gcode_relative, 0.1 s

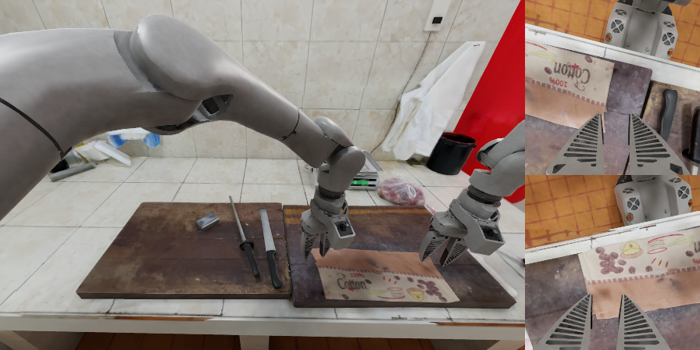R 447 -478 100, 4 1 -100, 24 97 2, 46. L 460 -127 108, 6 2 -100, -23 97 0, 45. Base. Camera 54 28 643, 84 0 -54, 0 -100 0

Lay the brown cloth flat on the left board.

T1 G91 G1 X2.5 Y-3.4 Z1.5 A-0.4 B-0.7 C1.1 S46.4
T2 G91 G1 X-2.7 Y-2.1 Z-1.4 A0.0 B0.1 C-0.6 S45.9
